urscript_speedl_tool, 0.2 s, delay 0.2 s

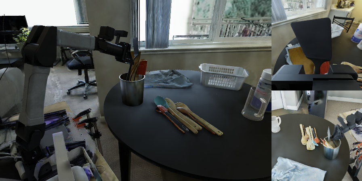R -28 270 869, 76 37 54, 60 -7 -80, 15. Camera 498, 0 45 89, 100 1 0

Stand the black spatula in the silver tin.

speedl(in_tool([-0.078, 0.000, 0.007, 0.05, -0.02, -0.01]), a=5)
rq_move(255)
